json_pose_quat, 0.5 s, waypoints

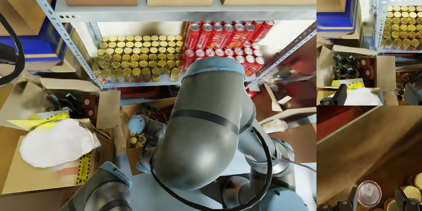R 453 53 182, 44 -22 -87, -49 -87 -2, 60. L 374 367 794, 49 2 -87, 2 -100 -1, 87. Camera 148 58 1026, 41 -8 -91, -9 -100 4
{"right": {"position": [0.453, 0.053, 0.182], "rotation": [0.055, 0.936, -0.245, 0.248], "gripper": 0.060}, "left": {"position": [0.374, 0.367, 0.794], "rotation": [0.006, -0.967, -0.008, -0.255], "gripper": 0.087}}

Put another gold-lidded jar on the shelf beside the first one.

{"right": {"position": [0.447, 0.001, 0.139], "rotation": [0.100, 0.838, -0.505, 0.179], "gripper": 0.061}}
